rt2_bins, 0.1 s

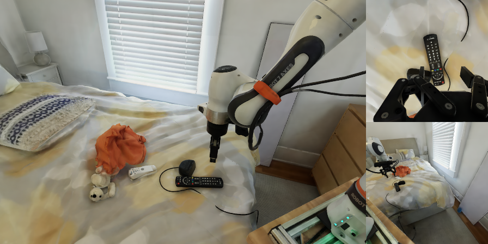R 387 291 185, -3 -2 -100, -80 60 1, 72. Camera -68 646 712, 75 -35 -56, -40 -91 4

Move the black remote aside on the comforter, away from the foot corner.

0 129 130 124 129 127 132 47
